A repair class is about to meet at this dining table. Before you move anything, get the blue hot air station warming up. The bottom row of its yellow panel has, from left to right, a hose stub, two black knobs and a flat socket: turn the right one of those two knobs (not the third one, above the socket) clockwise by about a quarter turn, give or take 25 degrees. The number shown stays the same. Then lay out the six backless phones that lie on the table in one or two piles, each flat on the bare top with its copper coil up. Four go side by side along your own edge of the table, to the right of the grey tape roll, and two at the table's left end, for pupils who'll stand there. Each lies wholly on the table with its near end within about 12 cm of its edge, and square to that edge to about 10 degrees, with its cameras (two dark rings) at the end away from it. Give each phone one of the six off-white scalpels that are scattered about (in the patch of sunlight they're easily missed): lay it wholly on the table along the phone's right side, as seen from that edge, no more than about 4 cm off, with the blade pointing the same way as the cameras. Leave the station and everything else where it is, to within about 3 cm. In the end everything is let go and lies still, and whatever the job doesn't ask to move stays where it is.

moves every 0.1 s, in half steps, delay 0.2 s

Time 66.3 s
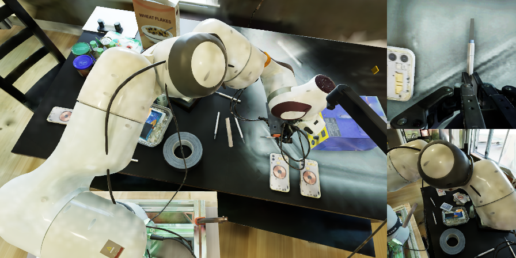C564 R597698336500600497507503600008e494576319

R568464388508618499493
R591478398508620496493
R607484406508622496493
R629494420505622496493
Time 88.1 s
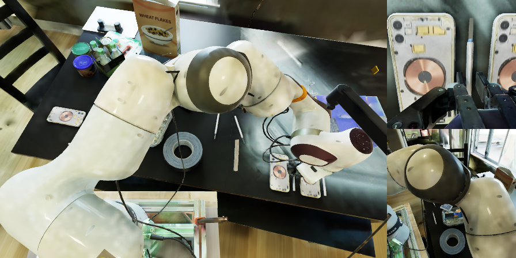C564 R606701298500600500598500483021e504577312

R496454509
R474410533500496500500
R451370558499492502500
R410340585499482504500
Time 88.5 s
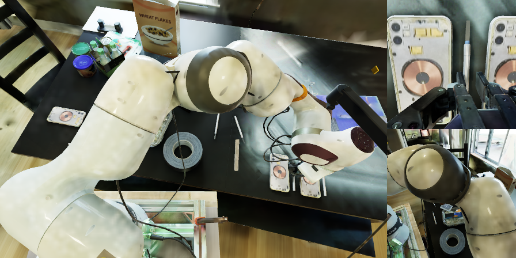C564 R608699299501600500599499483021e503576312

R375328598500476507500
R343336596500470507509
R322350588501468508509
R304368574500464510513
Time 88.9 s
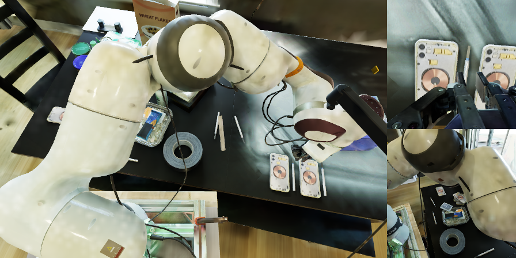C564 R604679312504600499600496493022e492565316

R295382564501460511507
R289398552501454511512
R285410544503452512507
R286424535503450512511
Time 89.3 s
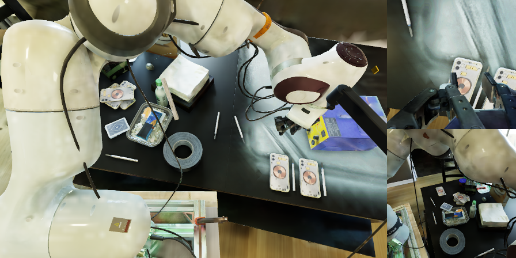C564 R583659328505600498599495511038e470549316

R290436531503450512506
R295450527501450511510
R302460525501450511506
R305470522503448510510
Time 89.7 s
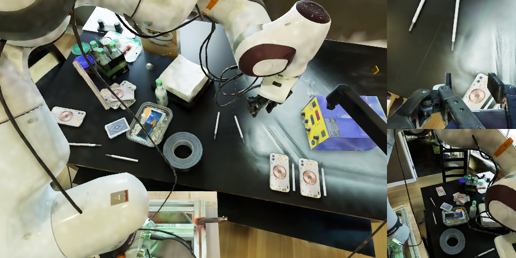C564 R557645338504600499594496534051e448536307

R307478518501448508506
R305486517498446509511e390476400
R304492516497444508507
R300498518495442506512
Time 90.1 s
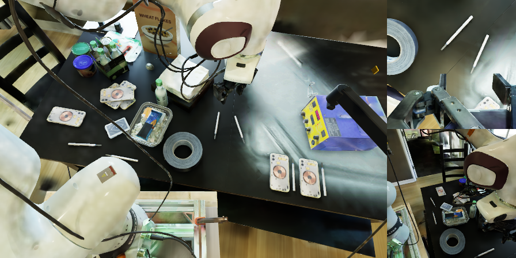C564 R531638347503600501583496556063e430529293

R300500518495442504506
R300510521495442504512
R302518522496442502507
R308532524496442502513e423528436
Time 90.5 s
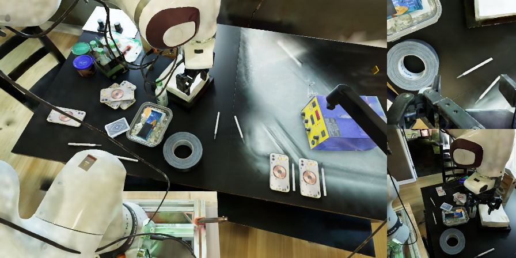C564 R501637355501600502563498578076e416528281

R314544526496444502508e438526450
R323564531494446501505
R331576539496448499500
R343590551497448500500
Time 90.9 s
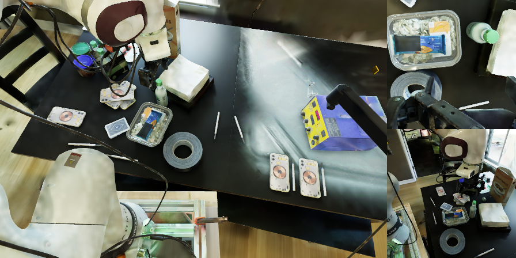C564 R467642364500600501535499594089e406531272

R349600558497450500500
R365614565498454503500
R377624572498458503500
R394632572498462503500
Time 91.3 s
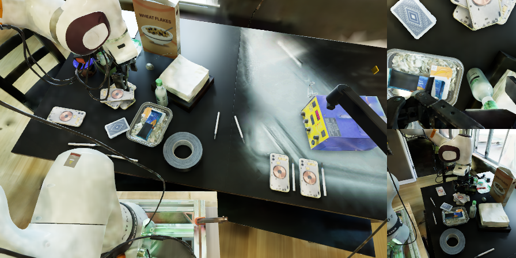C564 R444654372501600501513499599089e401535273

R406638574497464500500
R422632566497470498500
R434624560498476496500
R459596544498484496500
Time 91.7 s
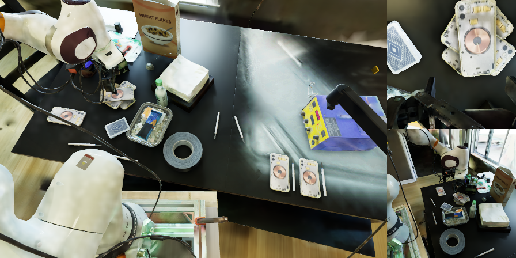C564 R424675383499600501493499600089e397546285

R476568532500490497500
R493536520498492499500
R501514511
R502502504
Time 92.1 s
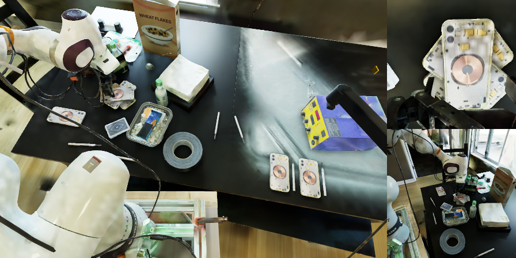C564 R418688388501600500487500599089e393556292

hold
R501498496
R500498493
R500498493
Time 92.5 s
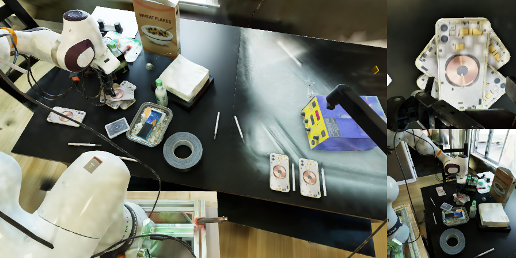C564 R418689390501600501486500599089e393559293

R499498492
R499498492
R498498493
R498498496
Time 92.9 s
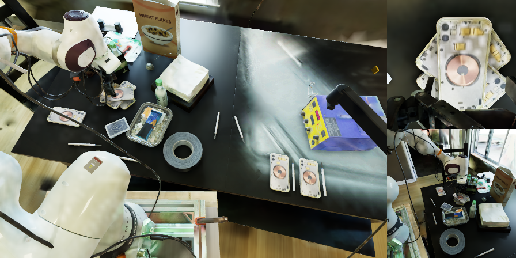C564 R418689390501600500485500599089e393559294

R500496497
R500496497
R500496497
R500510497
R501524496
R501536496
R504542498
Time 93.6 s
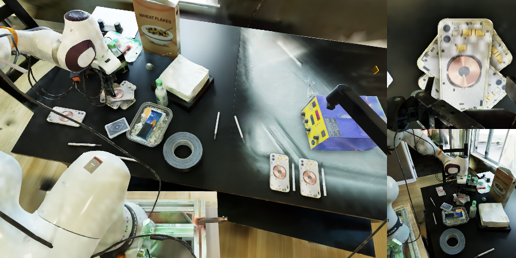C564 R418689389500600499485501599089e393559294

R508542503
R510538507504498495500
R509536512505498494500
R509530514505498494500
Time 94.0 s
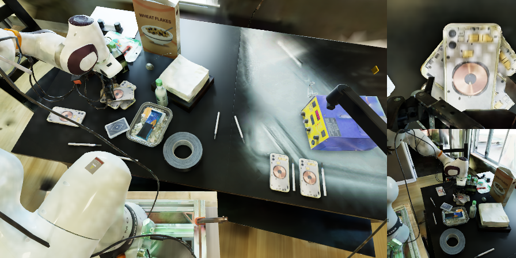C564 R417693387497600498485502599089e393560295

R509530514505500494500
R509532517505500494500
R509532517505500494500
R509528517505498494500
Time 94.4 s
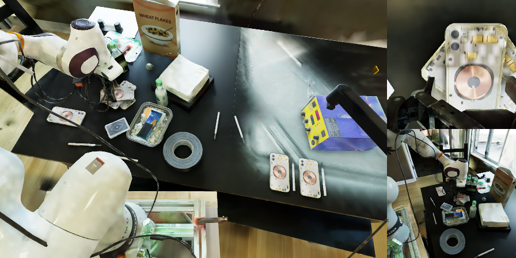C564 R417696387497600498485502599089e393561296

R509524517505498494500
R509518517505498494500
R508516516505500494500
R508516516505500494500
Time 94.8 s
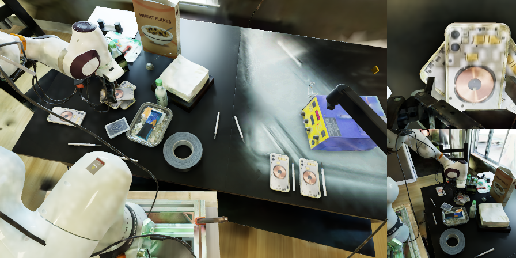C564 R417697387497600498485502599089e393562296

R508516516505500494500
R507516513503500492500
R506512509
R504508505
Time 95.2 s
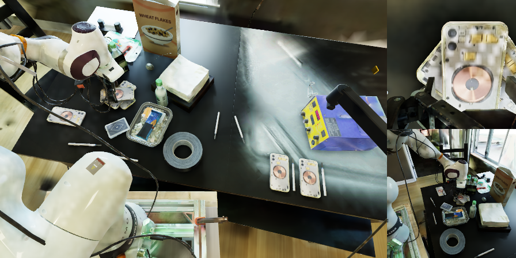C564 R418698388498600499485501599089e393563297

hold
hold
R498494499
R498494499
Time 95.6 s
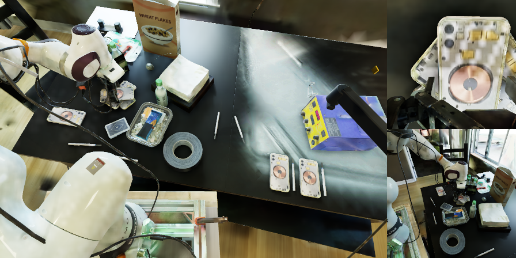C564 R418700389501600500484500599089e392565297

R500494497
R500494497
R500494497
R500494497
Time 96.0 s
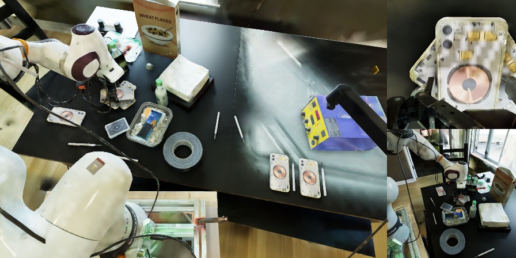C564 R418700389501600500485500599089e392565297

R500494497
R500494497
R498494496499500502460
R498496496499498502460
R498496496499498502460
R499498494499498502460
R499498494499498502460
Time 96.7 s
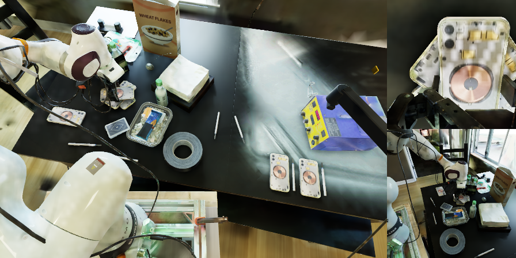C564 R418700389501600500485500599076e392565297

R499498494499498502460
R499498494
R499498494
R499498494
R499498494
R501476496
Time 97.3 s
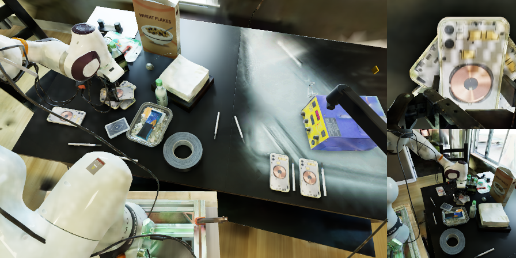C564 R418699389500600500485500599076e392565297

R500456497
R507404498500508500490
R514358495500516500490
R530322488500528500490
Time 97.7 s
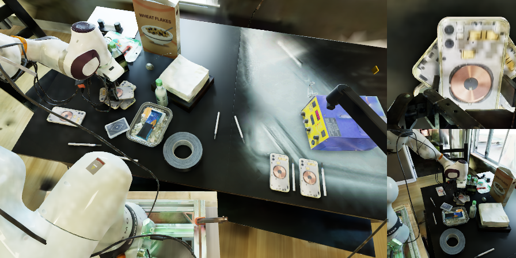C564 R419695389500600500484500599076e393561295

R537304478500538500490
R561310463500546503490
R578322454500550503490
R606354440500554503490
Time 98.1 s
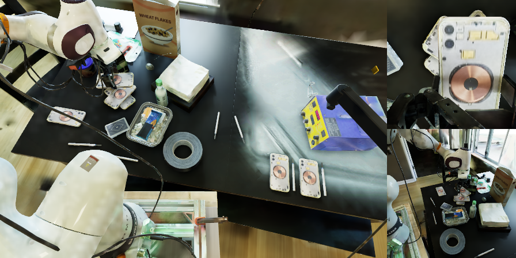C564 R425669389501600500498500600076e396549287

R625380432500558503490
R644416424502562501490
R652442420501564498490
R656468421502564497490
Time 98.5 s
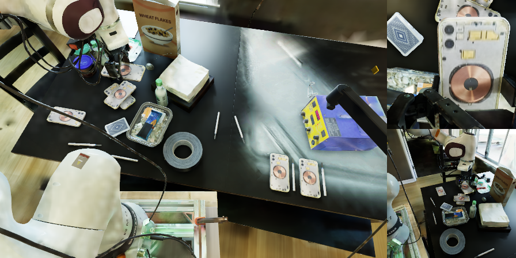C564 R442651380499600499521501598076e401538279

R658484425504566495490e517484498
R658498429505568494490
R663506436506570492490
R669516443508570493490
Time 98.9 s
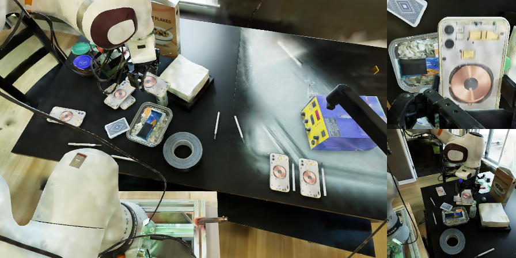C564 R467649364497600497551504586076e406533278

R673522449510572493490
R673530451510572493490
R672538453510572490490
R671546455510570490490e573524602
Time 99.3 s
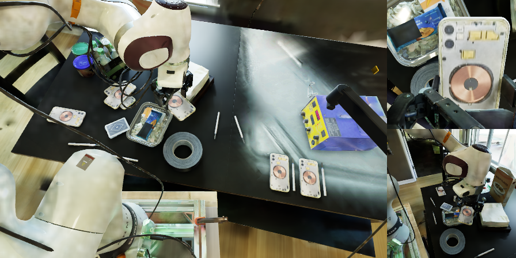C564 R491655347497600495576506565076e411533284

R672552453509568489490
R673558451507566490490
R679564448504564488490
R681570448504560488490
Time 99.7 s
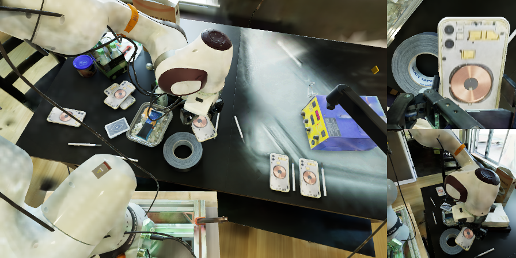C564 R513665334495600497593506536076e423535297

R687576444503556487490
R686586438500550487490
R688596432498544486490
R677600434495538486490
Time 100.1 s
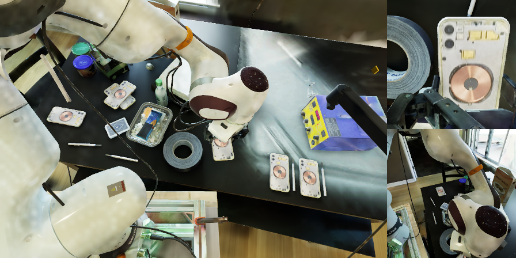C564 R535677319494600502600506503076e445541311

R665604435493532487490
R632588453494520488490
R602574472493510490490
R572560492494504491490
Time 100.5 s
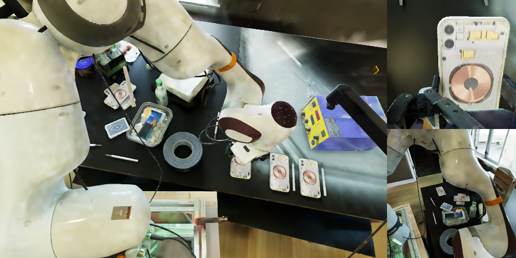C564 R552689309496600502599505486076e461551319

R552554507496500492490
R542548514497500490490
R538544509497500490490
R539536505497500490490
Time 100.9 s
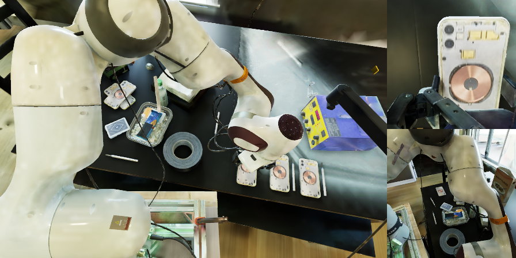C564 R558697306496600501598504483076e469559323

R543530500497500490490
R544522498497500490490
R544516498497500490490
R543512500497500490490
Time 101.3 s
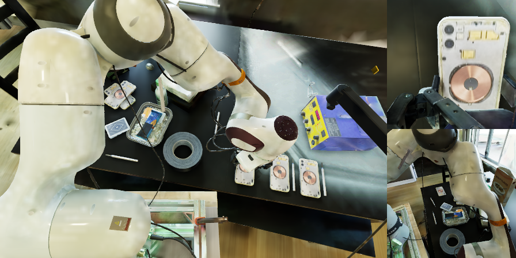C564 R558701307496600501598504483076e469563324

R542512502499500492490
R540512500499500492490
R540512500499502492490
R534512498498502493490
